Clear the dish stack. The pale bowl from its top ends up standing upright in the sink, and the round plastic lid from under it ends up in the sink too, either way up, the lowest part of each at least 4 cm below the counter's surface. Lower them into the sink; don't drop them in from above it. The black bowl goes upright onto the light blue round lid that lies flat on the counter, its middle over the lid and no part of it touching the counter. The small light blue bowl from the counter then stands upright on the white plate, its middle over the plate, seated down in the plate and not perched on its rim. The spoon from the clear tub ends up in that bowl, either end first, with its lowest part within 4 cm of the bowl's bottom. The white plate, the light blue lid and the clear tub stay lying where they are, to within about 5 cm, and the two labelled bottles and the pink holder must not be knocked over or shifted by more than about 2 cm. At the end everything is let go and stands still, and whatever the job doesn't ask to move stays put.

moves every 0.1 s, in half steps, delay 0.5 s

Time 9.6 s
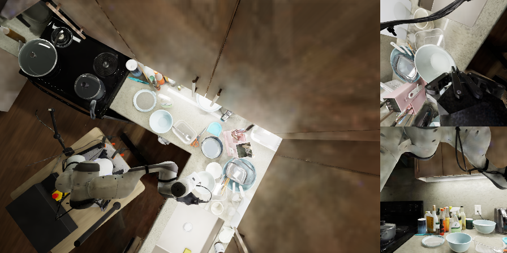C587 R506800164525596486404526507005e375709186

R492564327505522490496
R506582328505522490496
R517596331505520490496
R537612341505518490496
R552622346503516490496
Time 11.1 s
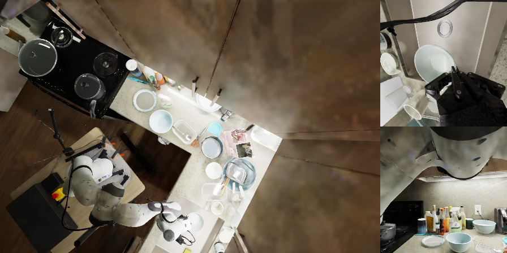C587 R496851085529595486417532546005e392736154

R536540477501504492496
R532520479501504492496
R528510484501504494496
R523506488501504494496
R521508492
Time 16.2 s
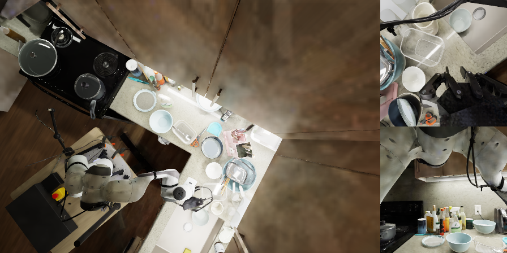C587 R507824146525594477408515464041e384717181

R600514660473452510500
R600526658475456508500
R594530635480466504500
R586530612484474503500
R574524573488482499500
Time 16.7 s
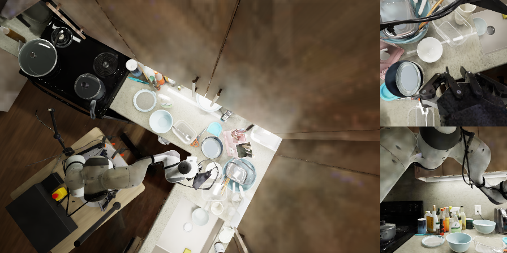C587 R513813177524593471429496430041e384717192

R562518544490488497500
R552512521494492495500
R541508508494494495500
R536506505496496496500
R532506503
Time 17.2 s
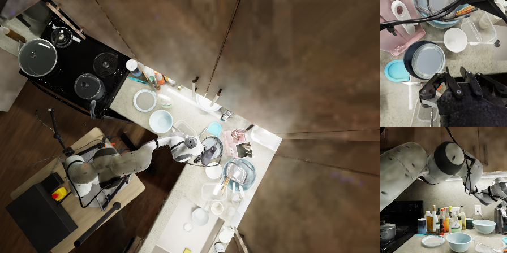C587 R522815206525591467450483415041e392731202

R530506503
R528508503
R526506504
R524498506
R521488508
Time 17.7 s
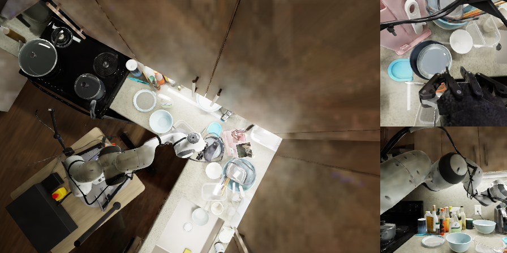C587 R526817212526590466453480414041e395738204

R515480507
R508482505
R500488502
R496498502
R494502499
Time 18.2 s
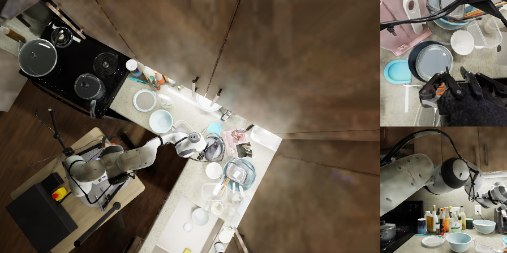C587 R529820211526590464454479414041e397742204

R494502499
R494502499
R494502499
R494502499
R496502500
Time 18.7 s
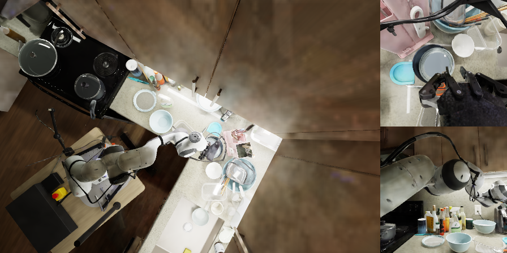C587 R531817212528589465454480413041e397743204

R496502500
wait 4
R498496500
R505522490502502498500
R510548481503506494500
R518564476505506494500
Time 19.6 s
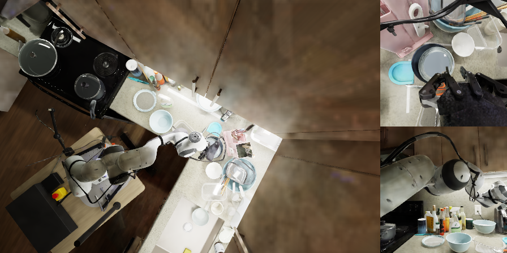C587 R530818212527589465454480414041e397743204

R525570472505506492500
R530564477503504492500
R532556483503504492500
R527536492503504492500
R526520498503504492500
R526508502503502492460
R526506502503502492460
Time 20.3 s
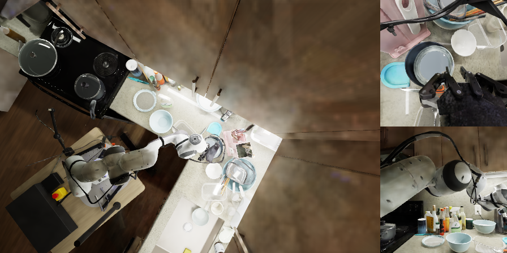C587 R530824209526590465453480414041e398744203

R526506502503502492462
R524508502503502492472
R522508500501502494481
R516506499500502496488
R504482500500502498489
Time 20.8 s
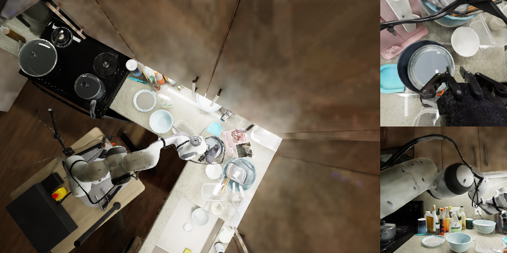C587 R531830206526590465452480414034e399747202

R494458501500502498489
R488424499500500500489
R484396499
R478394496
R472404495
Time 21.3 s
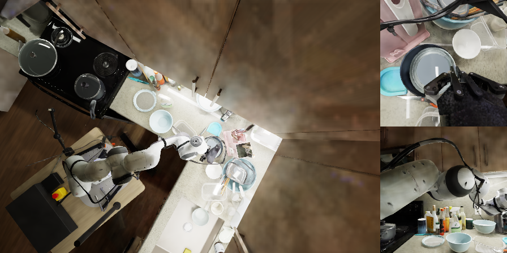C587 R533831206528589466451483414011e400749202

R470436495497500506490
R470466497497498508490
R470484497497498510490
R468492497497498510490
R470490499497498510490
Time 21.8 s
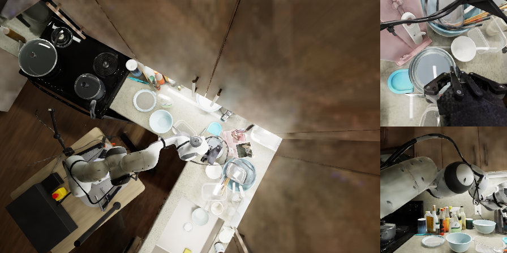C587 R535822207531589466450485415011e399746202

R470490499497498508490
R472490499499498508490
R476490500499498506490
R482492500
R490496501
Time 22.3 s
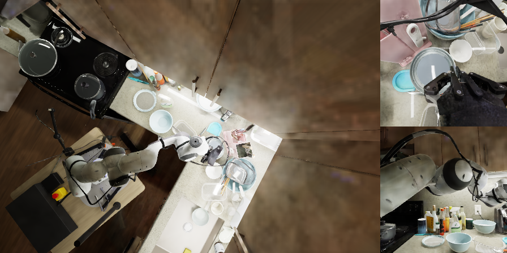C587 R535815206532588466449485415011e398743202

R496502500
R500504500
R504504500
R506502501
R508500501
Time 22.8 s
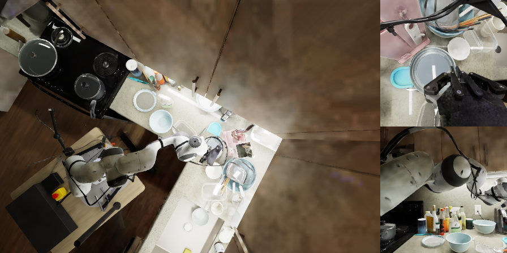C587 R532813206529589466451483415011e397740202

R508500501
R508500501
R508500501
R508500501
R508500501
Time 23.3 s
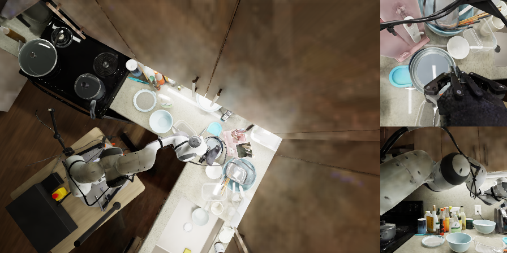C587 R531814206528590466451483415011e396738201

R494496481500504498490
R479492464500508498490
R451486423500518496490
R424478389501526494490
R398472358503536492490
R378470340503544492490
R366474333505550492490
R362480333505552490490
R368490335505554490490
R374496336503556488490
R384504335503556488490
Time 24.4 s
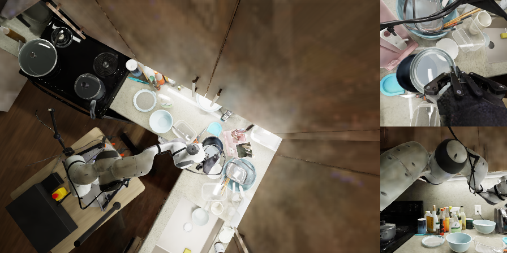C587 R525811191526589462440484422011e392730198

R395508334503556486490
R403512333503556486490
R411516331503554486490
R419522332503554486490
R425526333505552486490
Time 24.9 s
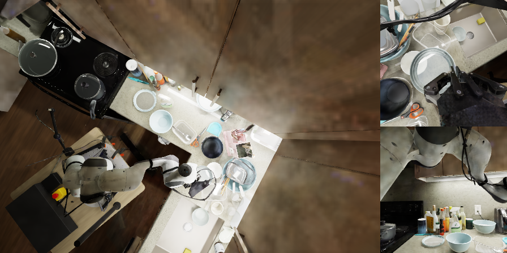C587 R505808158515588456417487446011e381715190

R433534333505550486490
R441542332505550486490
R451554331503548486490
R461562330503546488490
R473572329501542488490
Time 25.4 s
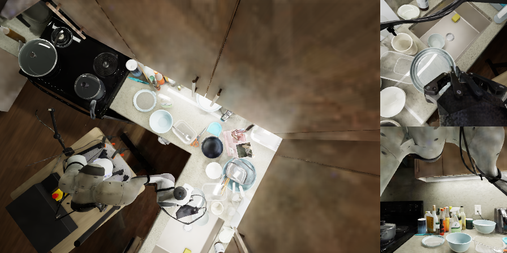C587 R489810124504588452403492478011e378711182

R481578328499538490490
R489592330499536490490
R495602333499534490490
R506622346499530490490
R513640357497528492490
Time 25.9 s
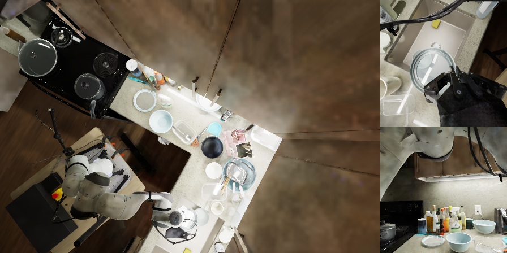C587 R475818092494589455400497508011e381715171

R526664390497526492490
R534682417499524492490
R541694451499520492490
R545696474499518492490
R539670485497514492490
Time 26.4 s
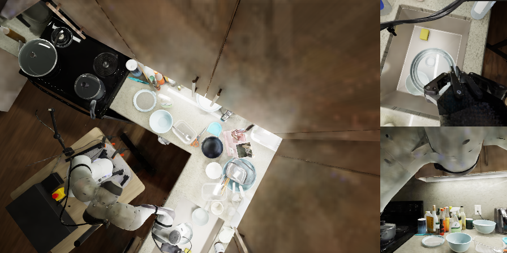C587 R468834062488590458404500529011e389730158

R535642491497510492490
R529602489497508492490
R527570486499506492490
R523538486499504492490
R517518487501504494490
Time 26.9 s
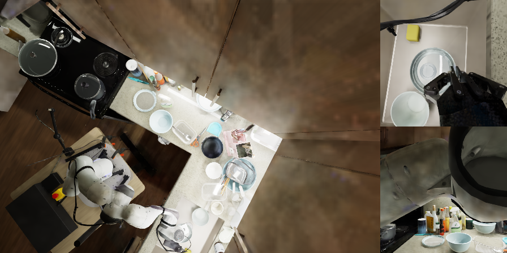C587 R468864051483590460408501540011e396755146

R513508491501504494490
R510504495502504496490
R508504499502504496490
R504506500
R502506500
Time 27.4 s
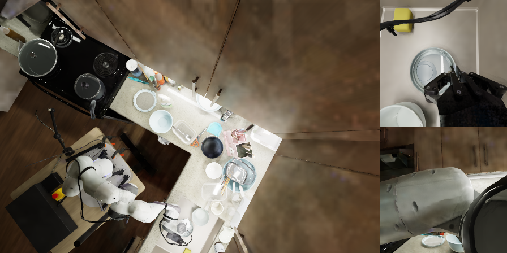C587 R471884051484590459410503542011e396774143

R500506500
hold
hold
hold
hold
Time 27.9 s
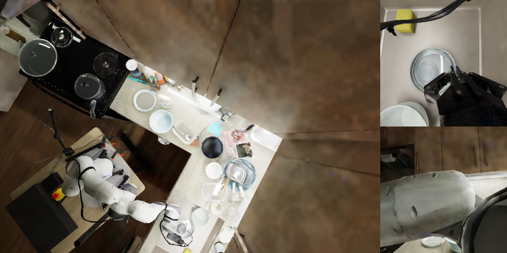C587 R472884050485590459410505543011e396776142

hold
hold
R498498502500500502530
R498498502500500502530
R503476510500500500529
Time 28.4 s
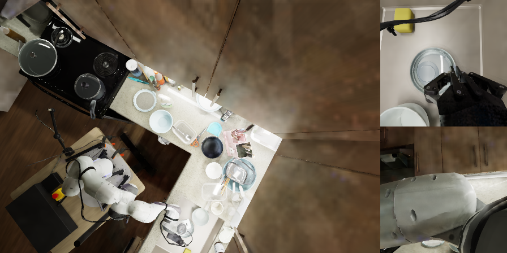C587 R473885050485590460410505544011e395778142

R506454521500500500520
R513422537500498500511
R515398556
R528378587504494500500
R534368612508492501500
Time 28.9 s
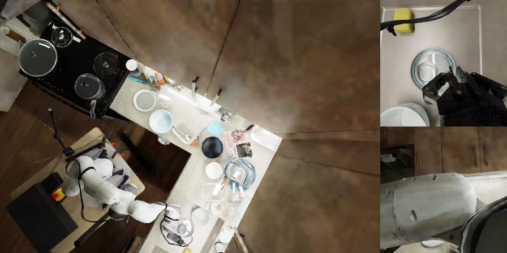C587 R473885050485590460410505544026e396777142

R540374638510488503500
R540384656512484503500
R535400668514482503500
R529410671514478501500
R519420672514476501500
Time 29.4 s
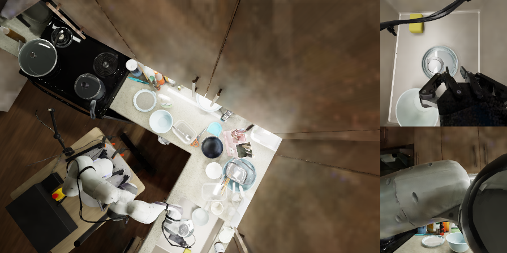C587 R479874054488591459410507543041e397769145

R510426674514474501500
R502430677514472501500
R498434679512472499500
R492438680512470499500
R490442682512470497500
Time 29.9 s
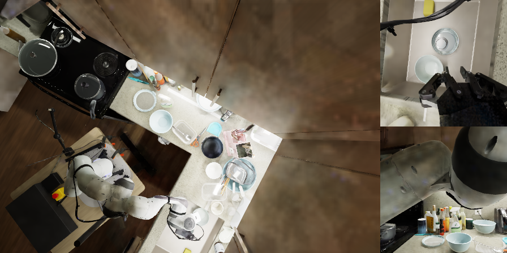C587 R495852083495594465407508535041e399749158

R488446682512468495500
R488450680513468493500
R488456680513468491500
R490462678513468491500
R494468678513468491500
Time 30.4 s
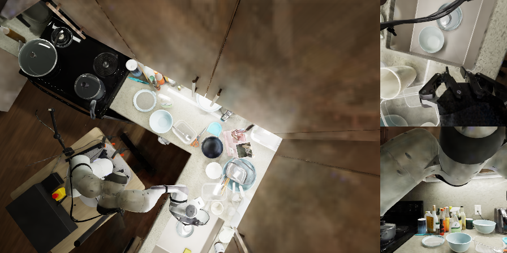C587 R504840117502597475403508522041e396735169

R498472681515470491500
R506478679515470491500
R512482678513472489500
R520486675511474489500
R529490673511474491500
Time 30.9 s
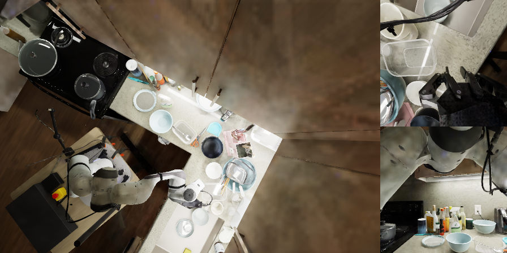C587 R507831152510598485401511506041e390725177

R539494666511478491500
R552498661509480491500
R551508629507486493500
R545514602504490496500
R532516565502494498500
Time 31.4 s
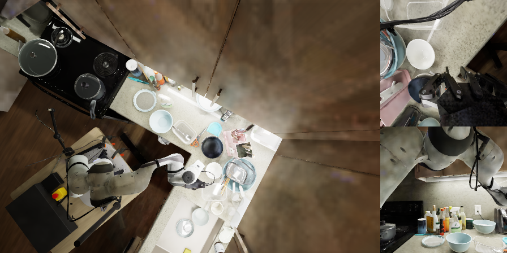C587 R511826187516599496402515492041e389722184

R525514538
R514512517
R507510509
R504508504
R500508504
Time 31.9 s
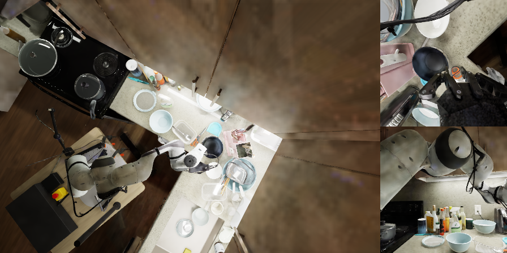C587 R518824215520598504404521482041e392727191

R498508504
R498508504
R498506504
R500504502
hold
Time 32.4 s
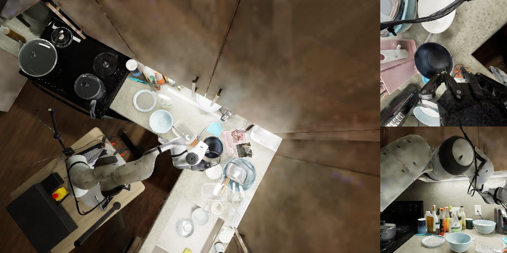C587 R521825218521598504404521481041e394730192

hold
R500498496
R500498496
hold
hold
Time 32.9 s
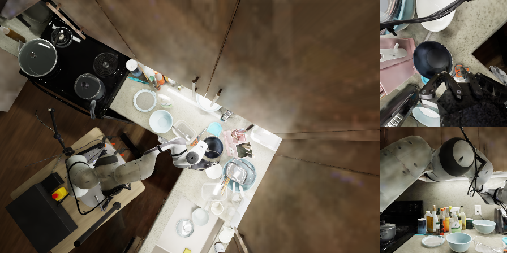C587 R520826219520598504404521481041e394731193

hold
hold
R504522500
R512546499
R518566500
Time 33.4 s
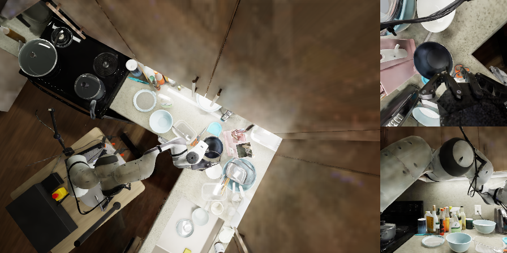C587 R521826218520598504404521481041e394731193

R524578500
R528572503
R530562505
R528538505
R526518504
R522504502501500494460
R520498502501500494460
R516498501501500494462
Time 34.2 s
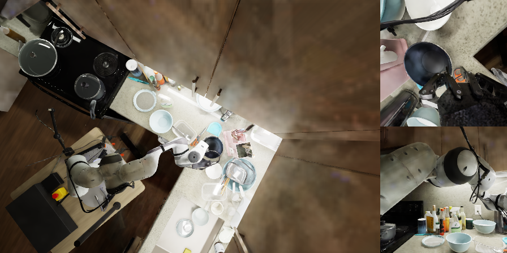C587 R521837218517598503403518481041e397737193

R512502499500500496472
R508502499500500496481
R508504499500498496491
R498480498500498498495
R492456495500498498495
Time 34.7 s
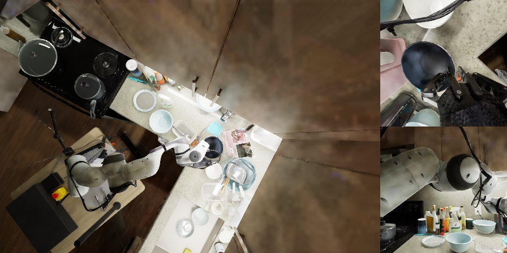C587 R523840218518598504403518481024e399741194

R488424495500498500495
R486392495
R482384494
R478388494
R478418494
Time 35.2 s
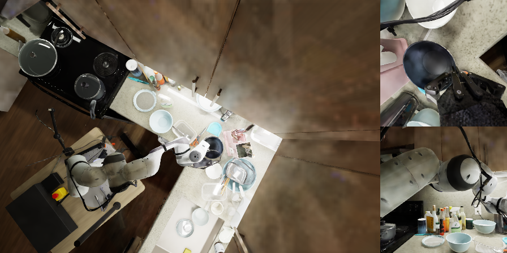C587 R524840219519598504404520482006e399741194

R476446494
R478466494
R478476494
R478474494
R480474494
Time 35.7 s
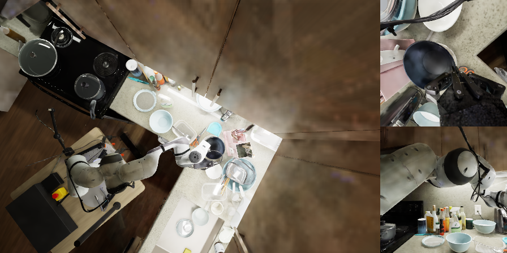C587 R525829219521598504404521481006e397737194

R480474494
R484476497
R488484501
R492494503
R496502504
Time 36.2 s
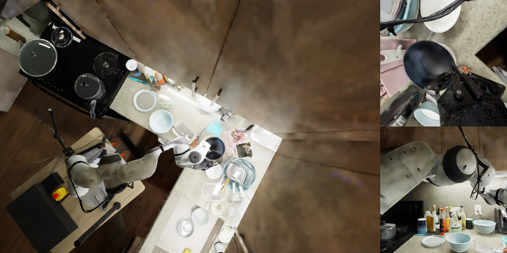C587 R524826219520598504404521481006e396735193

R500508502
R504506500
R508504501
R510500501
R510500501
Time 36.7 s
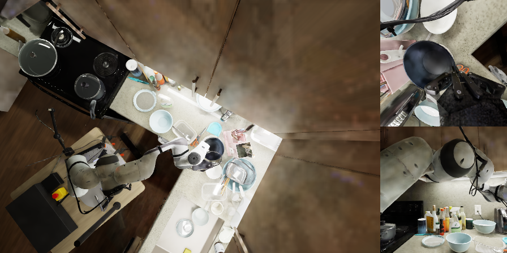C587 R522822218519598504404520481006e394732193

R510500501
R510500503
R510500503
R487492511500498496495
R466484517500496496495
R419468531500490498495
R372454539498484500495
R329440545498476500495
R299432546496470500495
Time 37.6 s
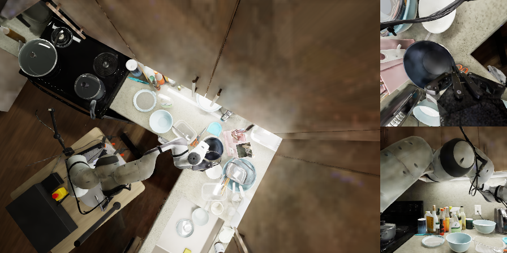C587 R521823218519598504404519481006e394731193

R279434540496468500495
R272442534498466502495
R269450527498466500495
R273458524498466500495
R277464522498466498495
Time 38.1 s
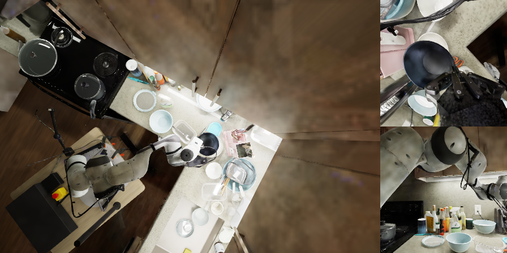C587 R512819225520598507406521474006e388722193

R281468524500466496495
R287472529500468496495
R290476535501470494495
R297482546501472494495
R302486552501472494495
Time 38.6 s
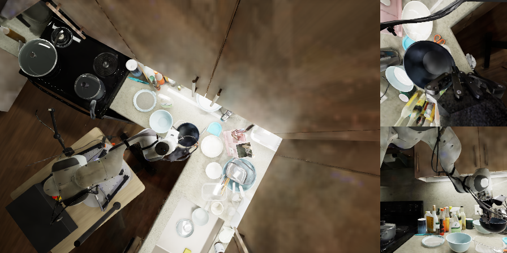C587 R474807239516598511415519450006e360700192

R313494565501474494495
R323502574503476494495
R341514592503480494495
R358524608505482494495
R386540626505486494495
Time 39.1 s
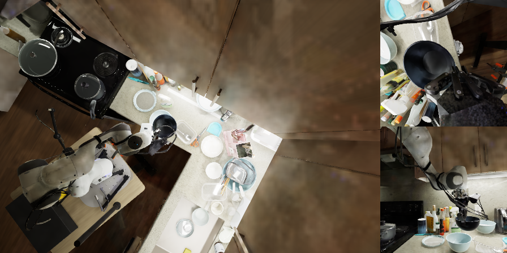C587 R437804250512598514429518432006e333692192

R409552640504490496495
R444574650504492498495
R476594658504494500495
R503612643504496504495
R521624626505498507495
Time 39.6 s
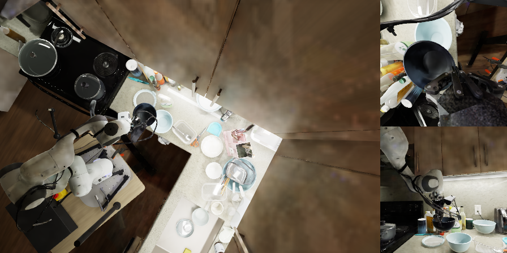C587 R405807268511598515443519420006e319692190

R526618587505502509495
R523604556505504509495
R519582534506506505495
R514562521504506500495
R509534517502506498495
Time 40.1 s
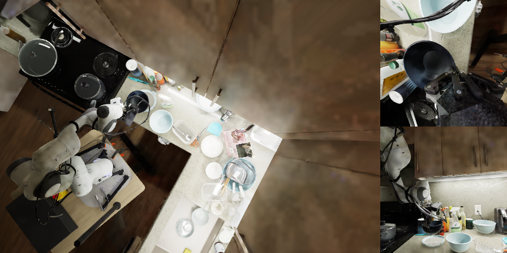C587 R393819290514598516452520415006e329693198

R505514514502506498495
R505502512502506498495
R507496511502506496495
R507498507502504496495
R507498507
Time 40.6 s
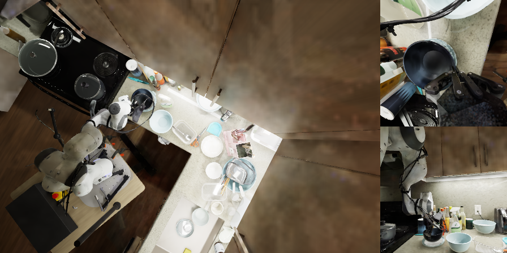C587 R396839299509598517452520414006e353701208

R506500505
R504500502
hold
hold
hold
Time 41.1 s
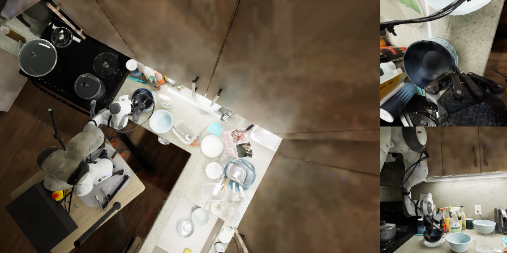C587 R396840301509598518451520415006e354702209

hold
R500500500500500500535
R500500500500500500535
R496476496498500500534
R489460483496500502524
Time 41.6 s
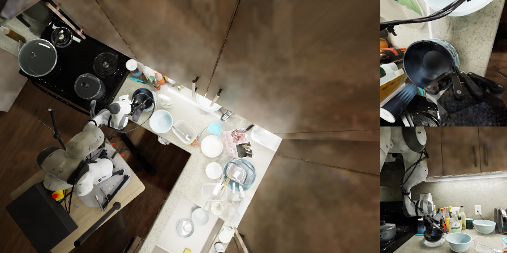C587 R397840301511598518451521416006e354702210

R489444471496502504515
R490436457494502503506
R509444421492508503500
R526456388492514501500
R550472352494524501500
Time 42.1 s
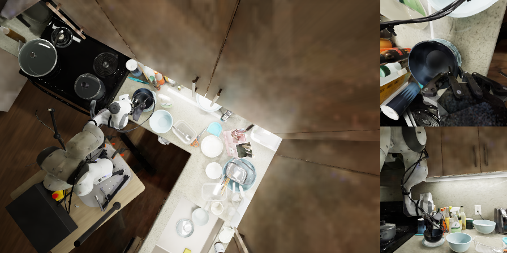C587 R398838303512597520451523416030e353701209

R566482329494532501500
R575492320496536500500
R580498321496538500500
R571506340498532500500
R561512359500528500500
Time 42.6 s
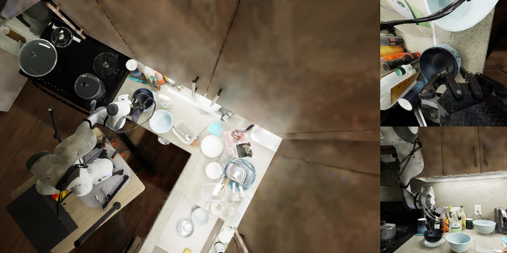C587 R402826298513597522445526420041e345697204

R538516395500518500500
R519516421500510502500
R499514450
R487512469
R482510476
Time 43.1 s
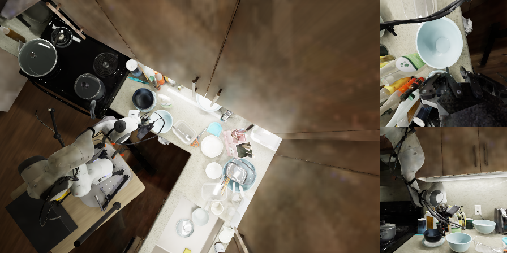C587 R421823271520596518428526436041e338694197

R482510478
R482510478
R482510478
R484510480
R489506487
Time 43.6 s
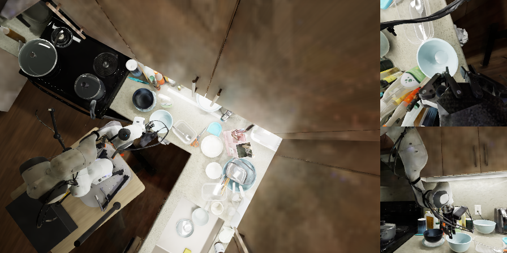C587 R427824261522596517424527441041e339693196

R495502493
hold
hold
hold
hold
